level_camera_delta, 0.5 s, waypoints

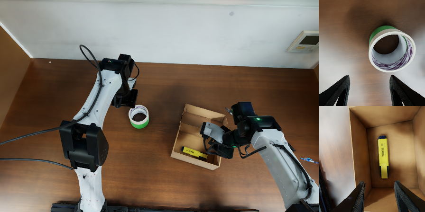R 197 706 176, -44 90 -1, 37 19 91, 38. L -135 705 353, -1 100 -2, 99 0 -13, 50. Camera 848, 0 89 45, 100 0 0

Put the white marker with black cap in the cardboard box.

R573497511505513494501 L501493503502500500500
